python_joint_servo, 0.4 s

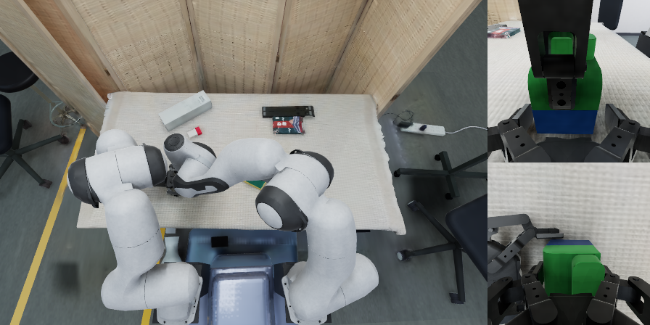R joints 22 36 28 -108 -25 138 17, 420 221 59, 0 0 -100, 4 -100 0, 60. L joints 4 40 23 -127 -70 92 125, 413 238 18, 2 -94 -35, -100 -2 2, 85. Camera 36 4 1104, 40 -1 -92, 0 -100 1
right.servo_j([0.381, 0.626, 0.490, -1.889, -0.428, 2.412, 0.292])
right.gripper.move(0.060)
left.servo_j([0.066, 0.707, 0.396, -2.214, -1.215, 1.598, 2.176])
left.gripper.move(0.085)

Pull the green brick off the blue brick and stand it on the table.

right.servo_j([0.384, 0.633, 0.489, -1.886, -0.428, 2.406, 0.293])
right.gripper.move(0.020)
left.servo_j([0.069, 0.706, 0.392, -2.223, -1.241, 1.601, 2.197])
